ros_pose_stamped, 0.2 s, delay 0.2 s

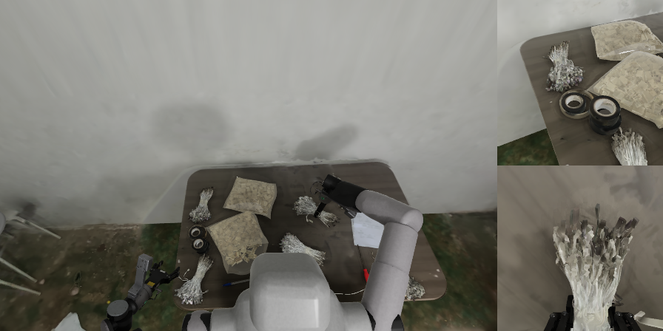R 518 -242 50, 7 9 -99, -81 58 -1, 32. L 263 420 125, 75 -31 -58, -38 -92 0, 70. Camera -91 80 1185, 63 0 -78, -3 -100 -3
right_pose: {position: {x: 0.5182, y: -0.2419, z: 0.0500}, orientation: {x: -0.457, y: 0.888, z: 0.023, w: 0.050}}
right_gripper: {position: 0.0323}
left_pose: {position: {x: 0.2635, y: 0.4201, z: 0.1250}, orientation: {x: 0.872, y: -0.173, z: 0.449, w: 0.091}}
left_gripper: {position: 0.0704}

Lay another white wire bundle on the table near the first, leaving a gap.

right_pose: {position: {x: 0.5148, y: -0.2487, z: 0.0472}, orientation: {x: -0.456, y: 0.889, z: 0.018, w: 0.040}}
right_gripper: {position: 0.0000}
